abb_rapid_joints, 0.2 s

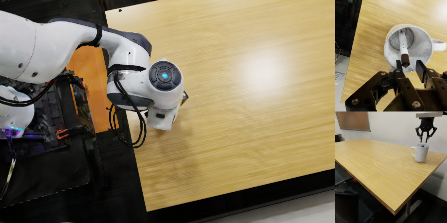R joints -14 8 -5 -130 -1 139 56, 505 -175 152, 0 -1 -100, 97 26 0, 31. Camera 442 -394 1193, 6 21 -98, 96 -28 0
MoveAbsJ [-14.4,8.3,-4.6,-130.1,-1.0,139.0,55.9], vmax, fine, tool0;
g_MoveTo 30.7;

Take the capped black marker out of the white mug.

MoveAbsJ [-14.1,11.4,-4.4,-130.7,-0.7,142.0,56.7], vmax, fine, tool0;
g_MoveTo 30.0;
